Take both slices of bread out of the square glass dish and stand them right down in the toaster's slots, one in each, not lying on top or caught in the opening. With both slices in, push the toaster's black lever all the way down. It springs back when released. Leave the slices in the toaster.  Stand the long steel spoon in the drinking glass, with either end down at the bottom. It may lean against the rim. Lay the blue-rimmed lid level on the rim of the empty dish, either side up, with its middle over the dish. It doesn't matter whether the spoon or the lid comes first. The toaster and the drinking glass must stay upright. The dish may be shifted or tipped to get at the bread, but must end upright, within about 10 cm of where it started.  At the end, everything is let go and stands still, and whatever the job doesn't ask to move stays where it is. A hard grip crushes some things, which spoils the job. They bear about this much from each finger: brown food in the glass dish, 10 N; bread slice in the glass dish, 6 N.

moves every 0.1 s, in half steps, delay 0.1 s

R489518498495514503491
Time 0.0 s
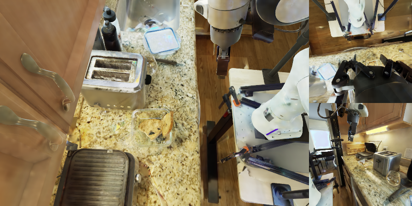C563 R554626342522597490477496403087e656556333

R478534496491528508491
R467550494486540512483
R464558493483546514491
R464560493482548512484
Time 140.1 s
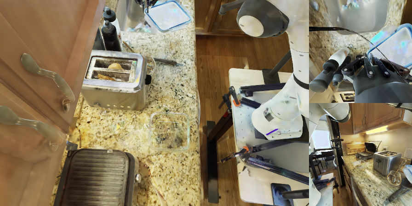C563 R492654445499600498599501485017e580578363

R536468359505452497490
R534480345506448498490
R534488338507446500490
R535488335507446503490
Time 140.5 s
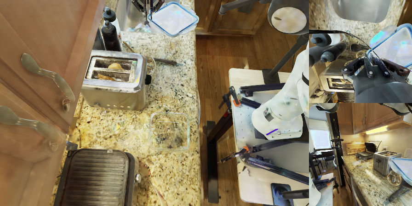C563 R496650422502600497600499507017e590567353

R533490336507450503490
R530492339508454504490
R524496340508460504490
R519500341509466506490
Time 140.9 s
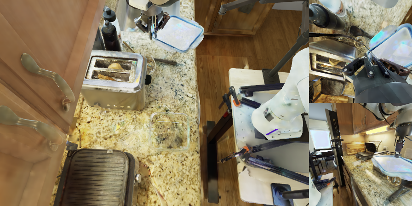C563 R500651394503600496595499530017e603559345

R515502342509470506490
R512502344510474508490
R507500345512476506490
R505498346512478506490
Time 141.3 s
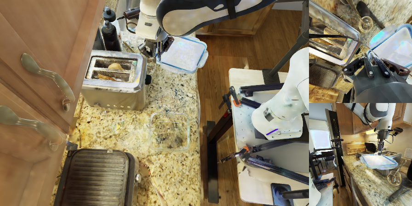C563 R504654367503600496590499545017e613555341

R503498345510478508490
R499498347510478508490
R494502354510478510490
R489506357510480510490
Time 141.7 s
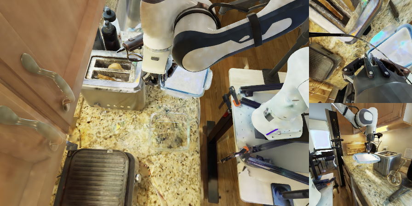C563 R507657339504600496583499556016e618554338

R479518371508480509490
R471528384508482509490
R458544400508484509490
R445558409507484507490
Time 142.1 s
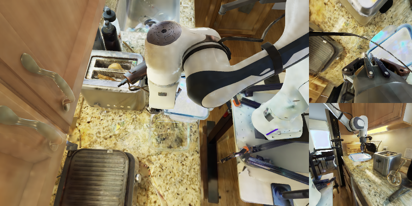C563 R509661318503600498576499564016e617554334

R437572412507484507490
R432578411506484505490
R426578407505484507490
R424576404505484507490
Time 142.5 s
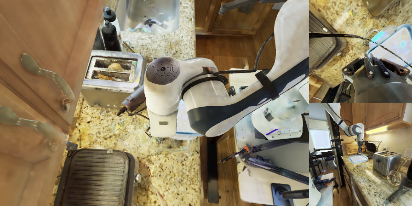C563 R507673305503600499570499571016e610556331

R428548431505490507490
R434524458505496507490
R440502483505500507490
R444488497503502508490
